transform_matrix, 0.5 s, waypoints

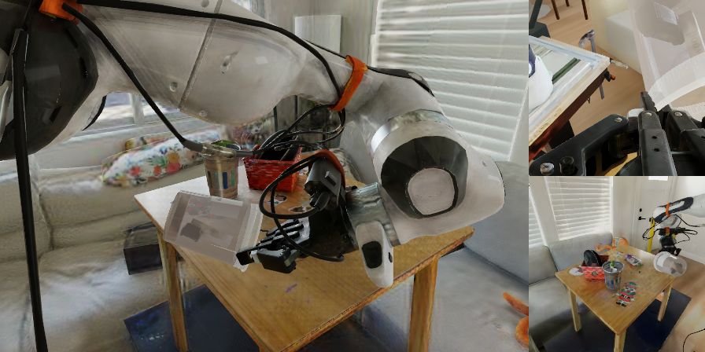R 430 -100 68, -53 75 -40, 83 54 -9, 6. Camera 136 -454 391, 64 67 -39, 71 -70 -3
matrix: -0.148 0.834 -0.531 0.430 0.381 0.544 0.748 -0.100 0.913 -0.091 -0.398 0.068; gripper: 0.006

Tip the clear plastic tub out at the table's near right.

matrix: -0.030 0.810 -0.585 0.443 0.242 0.574 0.782 -0.112 0.970 -0.118 -0.213 0.062; gripper: 0.000
